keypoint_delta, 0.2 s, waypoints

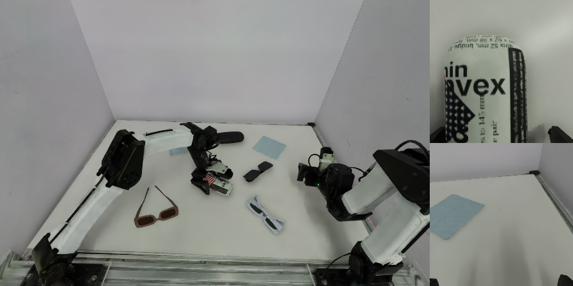R 390 594 545, 6 31 95, 99 7 -9, 95. L -1 658 511, 36 90 -23, -47 -4 -88, 84. Camera 679, 1 66 76, 100 -1 0

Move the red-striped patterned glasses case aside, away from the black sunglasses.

R500500500 L501503503505502508496499502
